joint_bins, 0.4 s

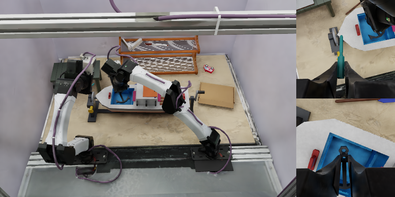R joints 60 143 152 -71 22 33, 314 150 151, 54 19 -82, 35 -93 1, 15. L joints -9 48 75 -66 2 5, 200 272 296, 75 -16 -64, -25 -97 -5, 11. Camera -638 29 1172, 66 -2 -75, -4 -100 0

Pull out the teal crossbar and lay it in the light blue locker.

128 128 129 128 128 128 0 143 134 134 120 140 131 0
